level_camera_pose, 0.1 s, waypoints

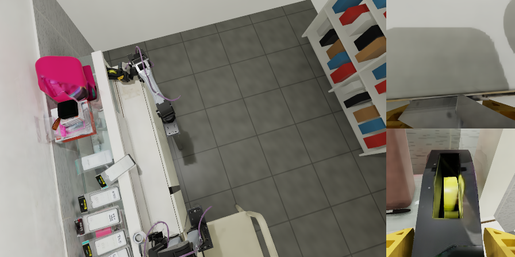R -493 1322 712, -98 22 -1, -2 -8 100, 58. L -231 1260 -310, -69 71 -13, -22 -3 98, 44. Camera 1418, 0 97 24, 100 0 0
R377830428402522499498492600058 L442815172431571487478497598044

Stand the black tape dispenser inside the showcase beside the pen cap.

R378835424403525495496502600016 L442814171432571483475500597041
